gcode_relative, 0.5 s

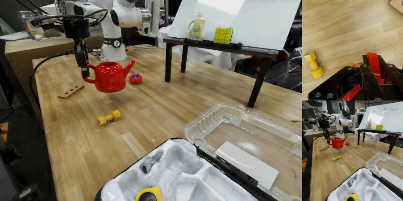R 472 136 117, -3 -3 -100, 55 83 -4, 15. Camera 213 -372 318, 66 55 -51, 64 -76 0

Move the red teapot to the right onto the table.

G91 G1 X-0.1 Y-1.2 Z-0.4 A-0.3 B0.3 C0.1 S0.0
